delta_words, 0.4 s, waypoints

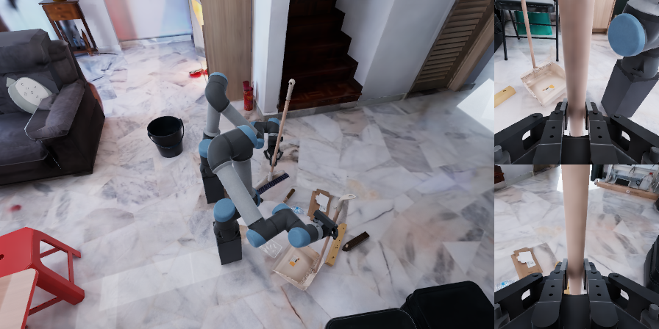R 395 1042 601, 71 51 49, 60 -7 -79, 17. L 167 1167 1116, -4 47 -88, -99 -10 -1, 18. Camera 1653, 0 73 69, 100 0 0

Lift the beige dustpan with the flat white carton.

R right 31 down 2 away 158 tipaway 1 ccw 9 tipright 1 close 17 L right 0 close 18
